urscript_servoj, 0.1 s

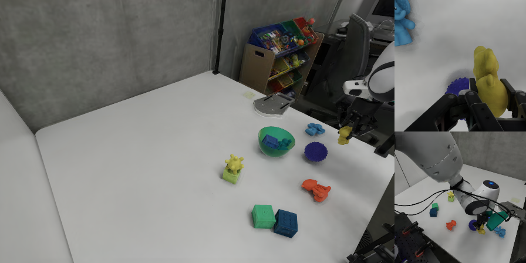R joints -35 31 7 -122 -8 152 -102, 506 -254 144, 0 0 -100, -99 15 0, 34. Camera 297 532 639, 66 -37 -66, -48 -88 1
servoj([-0.6040, 0.5344, 0.1307, -2.1378, -0.1359, 2.6579, -1.7822])
rq_move(156)

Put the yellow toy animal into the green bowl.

servoj([-0.6036, 0.5257, 0.1314, -2.1437, -0.1313, 2.6522, -1.7817])
rq_move(255)
